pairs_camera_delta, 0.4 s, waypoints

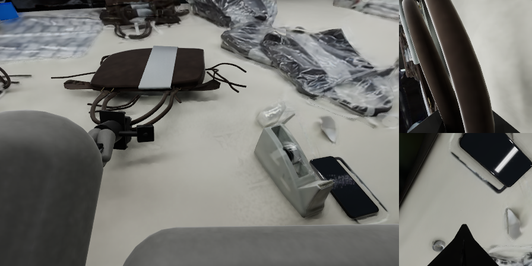R 457 0 373, -2 70 71, -78 -45 43, 0. L -217 -31 600, 9 -28 95, -5 96 29, 21. Base. Camera 452, 1 -70 -71

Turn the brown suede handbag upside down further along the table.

R: position x=+0 y=+0 z=+0 rotation rx=-0.1 ry=+0.0 rz=+0.0 | L: position x=-8 y=+13 z=+3 rotation rx=-2.2 ry=-1.1 rz=+0.1 grip=+34 | base forward=+0 left=+0 turn_left=+0.0
